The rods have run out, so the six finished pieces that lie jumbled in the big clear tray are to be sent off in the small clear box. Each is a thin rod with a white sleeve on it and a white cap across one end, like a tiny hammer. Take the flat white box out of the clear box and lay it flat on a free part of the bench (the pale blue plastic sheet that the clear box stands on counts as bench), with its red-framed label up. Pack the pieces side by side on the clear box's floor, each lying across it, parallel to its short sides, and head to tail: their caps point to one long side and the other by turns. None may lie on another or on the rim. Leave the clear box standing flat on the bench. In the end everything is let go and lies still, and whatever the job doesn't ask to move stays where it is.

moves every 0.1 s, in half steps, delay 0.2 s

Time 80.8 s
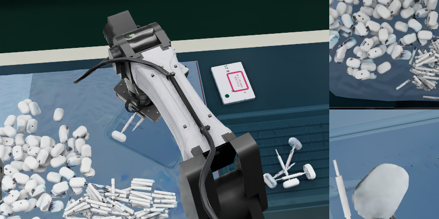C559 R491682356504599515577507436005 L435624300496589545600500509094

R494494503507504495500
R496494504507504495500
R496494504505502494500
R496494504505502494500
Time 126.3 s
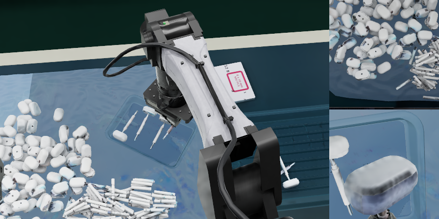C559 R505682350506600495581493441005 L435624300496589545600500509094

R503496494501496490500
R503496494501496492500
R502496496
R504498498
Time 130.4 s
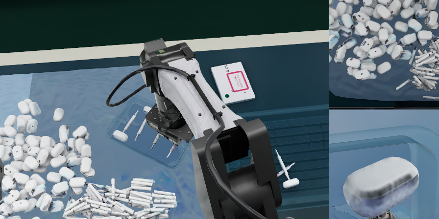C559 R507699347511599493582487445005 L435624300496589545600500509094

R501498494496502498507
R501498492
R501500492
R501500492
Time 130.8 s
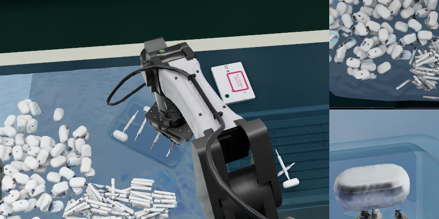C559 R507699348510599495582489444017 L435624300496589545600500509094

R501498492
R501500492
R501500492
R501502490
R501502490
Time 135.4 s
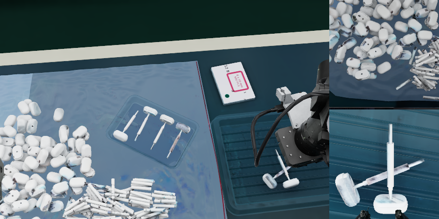C559 R560680330495599512596502526017 L435624300496589545600500509094

R497474514518494502500
R496474516520494502500
R498478516518496502500
R501486512512498501500
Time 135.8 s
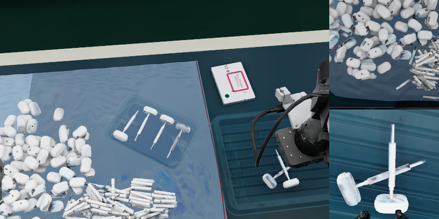C559 R560679330494599513596502528017 L435624300496589545600500509094

R501496508506498501500
R500504504
R500504500
hold
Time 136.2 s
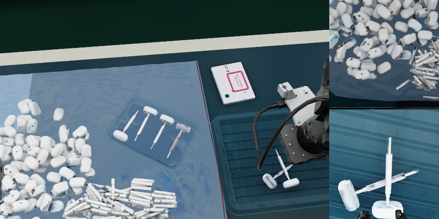C559 R560676331493598520596501530017 L435624300496589545600500509094

hold
hold
R501522508502500500505
R504542521504500498505
R503562524
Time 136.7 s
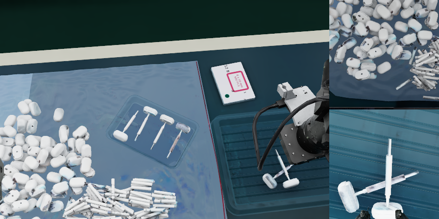C559 R560677332493598520595500530018 L435624300496589545600500509094

R503570526
R501576524
R500566520
R498554518
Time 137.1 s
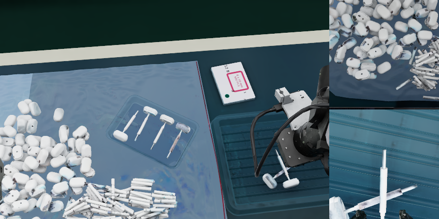C559 R561683333494597522595499530021 L435624300496589545600500509094

R497544514498502500500
R493542509
R493542505
R494540503494502501500
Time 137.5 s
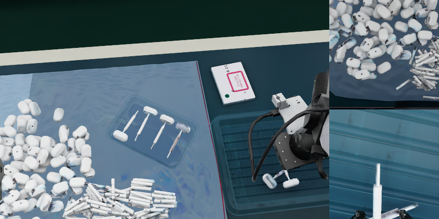C559 R561689335494597523595499530021 L435624300496589545600500509094

R494540501492502501500
R492538499492502503500
R490538495492502503500
R490532495492502501500
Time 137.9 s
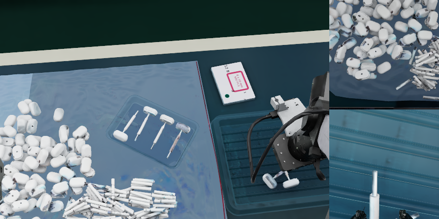C559 R561693336494597523595499530021 L435624300496589545600500509094

R490528497492502501500
R492526497494502501500
R492524499494502501500
R492524497494502501500
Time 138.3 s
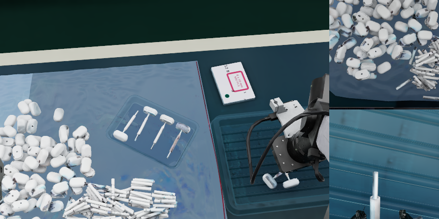C559 R561694335494597522595499530021 L435624300496589545600500509094

R490522497494502501500
R492520497494502501500
R494512499
R498504500
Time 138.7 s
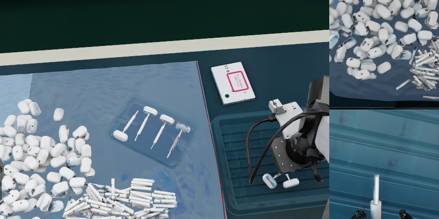C559 R561696335493598521596500530021 L435624300496589545600500509094

hold
hold
hold
R500498502500500500495
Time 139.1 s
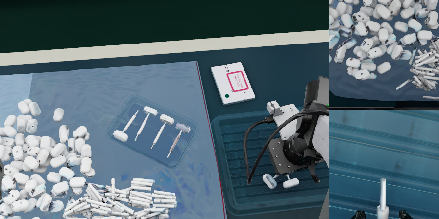C559 R560697335493598519596501529021 L435624300496589545600500509094

R500498500500500500495
R500498500500500500490
R500498500500500500492
R502498500500500500494
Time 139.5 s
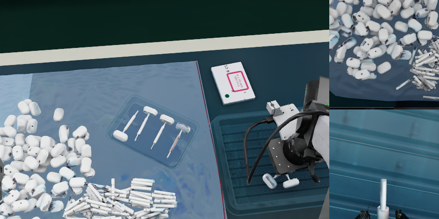C559 R560697335493598519596501529015 L435624300496589545600500509094

R502498500500500500495
R500498502500500500495
hold
hold
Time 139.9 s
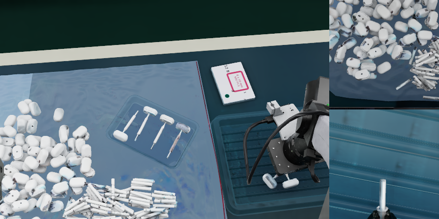C559 R560697335493598519596501529005 L435624300496589545600500509094

hold
R500498500500500500505
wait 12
R502476502
R502456502
R481426504498508500500
R462404502496516500500
R438418501492524501500
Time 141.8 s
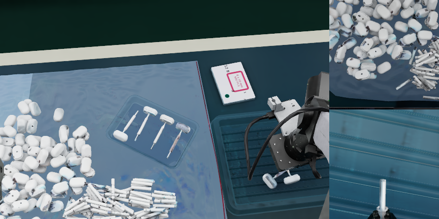C559 R560694337493598520596501528005 L435624300496589545600500509094

R424436500492530501500
R422464496488538501500
R451482489488532499500
R454488495488534499500
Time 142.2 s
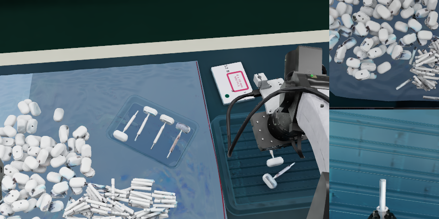C559 R549684341493598520598503521005 L435624300496589545600500509094

R452498501488538499500
R437506505486540499500
R450512501486530499500
R450514499486532499500
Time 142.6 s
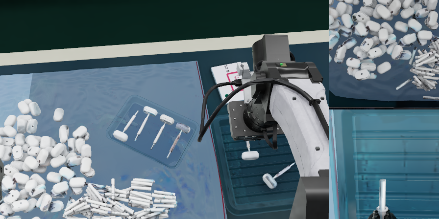C559 R538680344494598519600505507005 L435624300496589545600500509094

R452512501486536499500
R441510508486540497500
R454510501488530497500
R452512499486532497500
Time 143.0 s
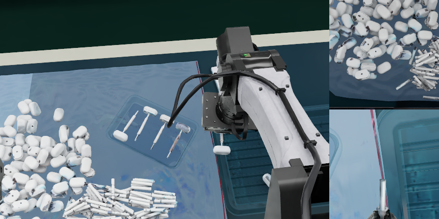C559 R526680347494598517600507494005 L435624300496589545600500509094

R454512499486536497500
R441512508486538497500
R456514497486530497500
R456514495486530497500
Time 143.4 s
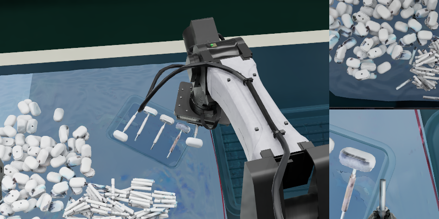C559 R515680350494599515598509480005 L435624300496589545600500509094

R464514494486532497500
R464512500488530497500
R466516496486526495500
R477516490486522495500
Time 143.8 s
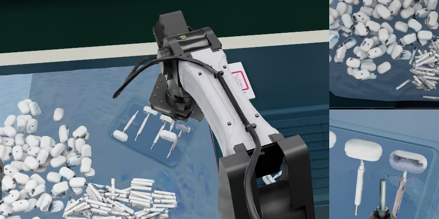C559 R504680353493599513594511468005 L435624300496589545600500509094

R487518491487518493500
R495518487489516493500
R497516490489512493500
R497516488491510493500
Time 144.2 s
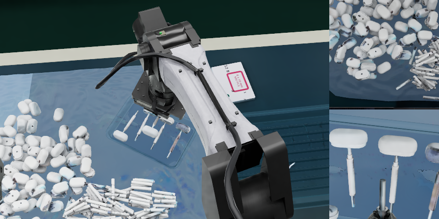C559 R497680354493599512591511459005 L435624300496589545600500509094

R497516490491508493500
R497518490491508493500
R497518492491508493500
R501518490491506491500
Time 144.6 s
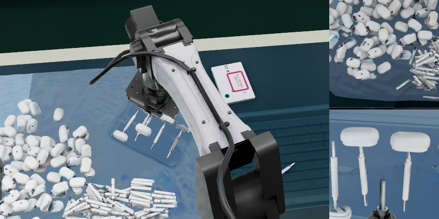C559 R494680355493599512589512455005 L435624300496589545600500509094

R507518487491504491500
R512518485491502491500
R516518486491502491500
R515516488493502491500
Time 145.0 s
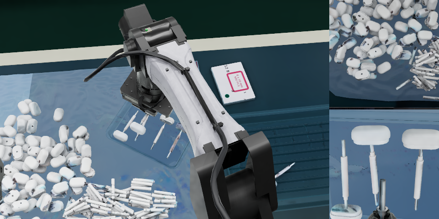C559 R492680355493599511588512453005 L435624300496589545600500509094

R515516490493502491500
R513516491495502493500
R511512493495500493500
R508506497
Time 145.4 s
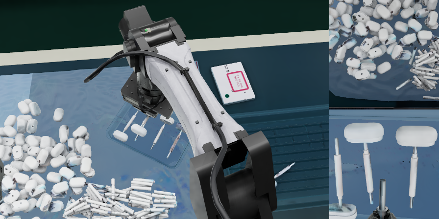C559 R493681354495599509587509452005 L435624300496589545600500509094

R506504497
hold
hold
hold
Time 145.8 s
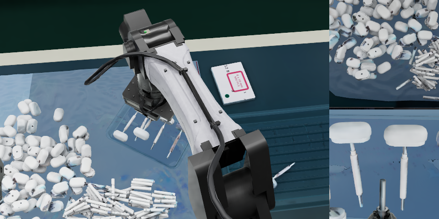C559 R494683354497600507588506452005 L435624300496589545600500509094

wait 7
R493518511502500502508
R486540521
R486540521
R488554521500498500500
R488552519
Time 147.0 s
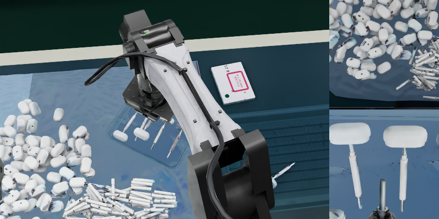C559 R494684354498600506588505452005 L435624300496589545600500509094

R486548517502498502500
R488536515
R491540511
R491544507
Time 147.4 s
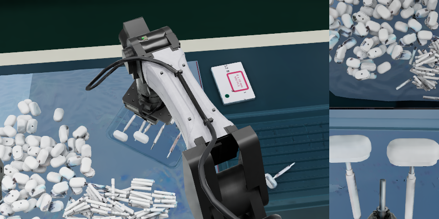C559 R493690355498600505588504452005 L435624300496589545600500509094

R491546505
R494546497
R494544495496498500500
R495542493
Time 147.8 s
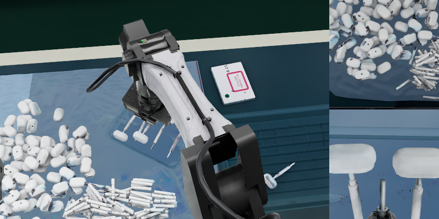C559 R493692356498600506588505452005 L435624300496589545600500509094

R493536493
R493536493
R492526495
R490514503
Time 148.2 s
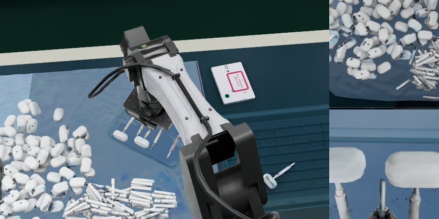C559 R494697355499600504588503452005 L435624300496589545600500509094

R488510503
R490510501
R490510499
R490510499
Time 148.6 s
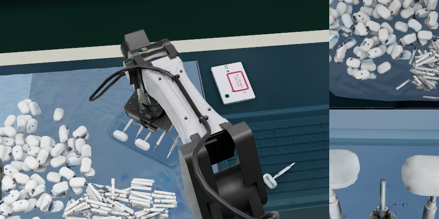C559 R494698355499600504588503452005 L435624300496589545600500509094

R492504499
R494500501
hold
hold
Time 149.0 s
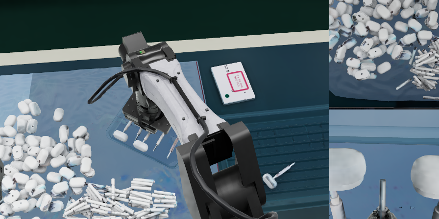C559 R493699355498600505588504453005 L435624300496589545600500509094

hold
hold
R500500498498500500514
R500500498498500500508
R502500496
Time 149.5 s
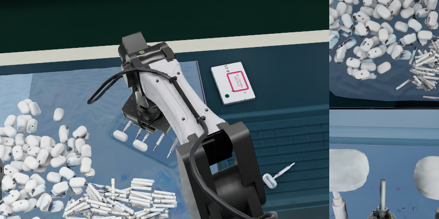C559 R492699355498600505588504453008 L435624300496589545600500509094

R507500495
R507500495
R506500497
R506500499
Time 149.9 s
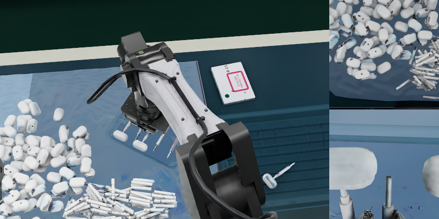C559 R492699355497600505588505453014 L435624300496589545600500509094

R504500498
hold
R501500506
R501500506
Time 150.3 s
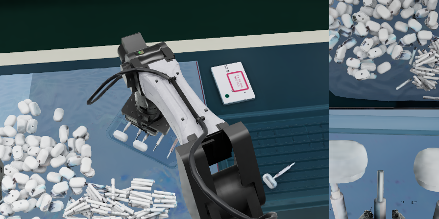C559 R492699354498600503588503453014 L435624300496589545600500509094

R501502506
R500504502
hold
hold
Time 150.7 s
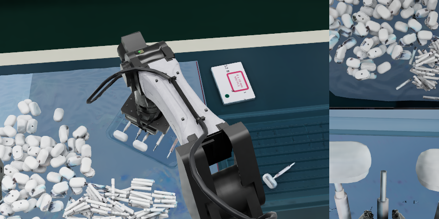C559 R492699354498600504588504453014 L435624300496589545600500509094

hold
hold
R502478502
R502456502
R510420497500504500500
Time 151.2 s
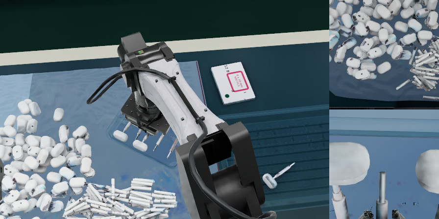C559 R492699354498600504588503453014 L435624300496589545600500509094

R519396488496506500500
R545412471492512497500
R573436459490516497500
R594460450488520497500
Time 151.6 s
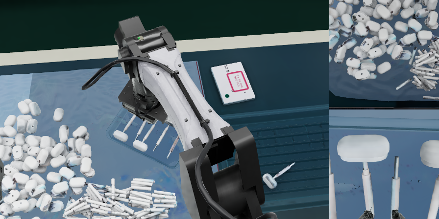C559 R491688356497600507588506453014 L435624300496589545600500509094

R599454454494522499500
R592444463504520502500
R581446472510518505500
R577456478512518505500
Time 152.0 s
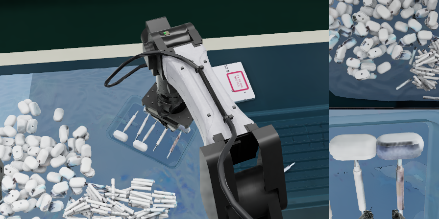C559 R506686349501600497584498445014 L435624300496589545600500509094

R578464482512516505500
R579468480510516505500
R579468478510516505500
R579466478510514505500
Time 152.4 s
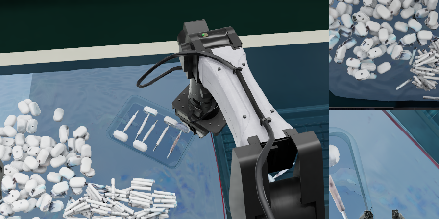C559 R519683344501600496578497437014 L435624300496589545600500509094

R577466476512514505500
R577468474512512505500
R577470472510514503500
R575470474510512503500
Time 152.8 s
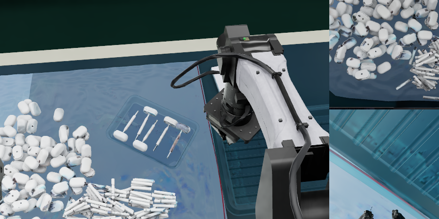C559 R533682339500600495571496430014 L435624300496589545600500509094

R571472475510512503500
R565474475508510503500
R555474478510508503500
R542476480510506503500
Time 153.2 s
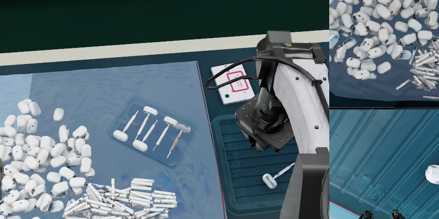C559 R547681335500600494565496424014 L435624300496589545600500509094

R530476483508504503500
R523476488510502503500
R519476490510502503500
R517476488510502503500
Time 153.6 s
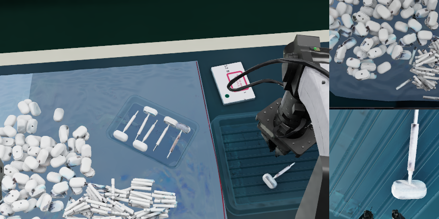C559 R554680333499600494561496421014 L435624300496589545600500509094

R515476488510502503500
R513476487508502503500
R513478489508502503500
R511478489508502503500
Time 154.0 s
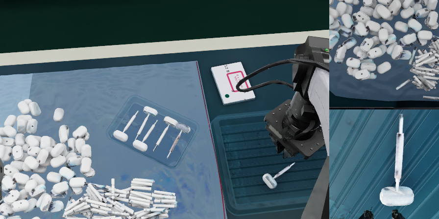C559 R558680332499600494560496420014 L435624300496589545600500509094

R507478489508502503500
R503478490508500503500
R499478492508500503500
R497478492508500503500
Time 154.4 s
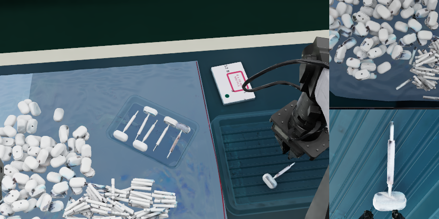C559 R560680331499600494560496420014 L435624300496589545600500509094

R497478492508500503500
R497478492508502503500
R497480494508502503500
R496486498506502503500
